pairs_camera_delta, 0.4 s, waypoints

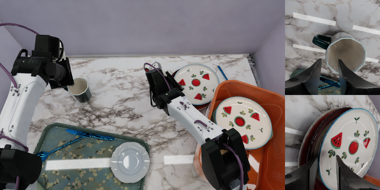R 147 -34 824, 33 -38 86, 67 -55 -50, 32. L -298 -48 731, -12 -4 99, 97 -23 11, 31. Camera 772, 0 -45 -89

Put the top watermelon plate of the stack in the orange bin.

R: position x=+9 y=+9 z=+3 rotation rx=-0.8 ry=+3.6 rz=-0.3 | L: position x=+0 y=+0 z=+0 grip=-1
